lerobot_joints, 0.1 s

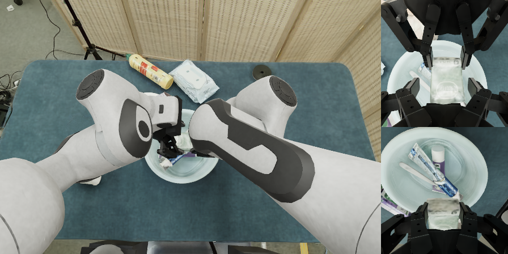R joints 35 -12 -9 -152 43 144 33, 372 -2 196, -2 47 -88, -100 -6 0, 45. L joints -15 -17 -6 -155 -47 141 59, 376 41 204, 3 -47 -88, -100 -4 -1, 75. Camera 144 4 860, 38 1 -93, 6 -100 1
{"right_j1.pos": 34.8, "right_j2.pos": -12.1, "right_j3.pos": -8.9, "right_j4.pos": -152.4, "right_j5.pos": 43.1, "right_j6.pos": 144.2, "right_j7.pos": 32.7, "right_grip.pos": 53, "left_j1.pos": -14.9, "left_j2.pos": -16.5, "left_j3.pos": -6.4, "left_j4.pos": -155.3, "left_j5.pos": -47.1, "left_j6.pos": 141.4, "left_j7.pos": 58.8, "left_grip.pos": 88}

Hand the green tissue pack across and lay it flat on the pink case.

{"right_j1.pos": 33.5, "right_j2.pos": -13.0, "right_j3.pos": -10.3, "right_j4.pos": -152.8, "right_j5.pos": 41.6, "right_j6.pos": 143.2, "right_j7.pos": 32.4, "right_grip.pos": 6, "left_j1.pos": -11.2, "left_j2.pos": -23.6, "left_j3.pos": -4.0, "left_j4.pos": -155.8, "left_j5.pos": -40.8, "left_j6.pos": 133.7, "left_j7.pos": 55.9, "left_grip.pos": 89}
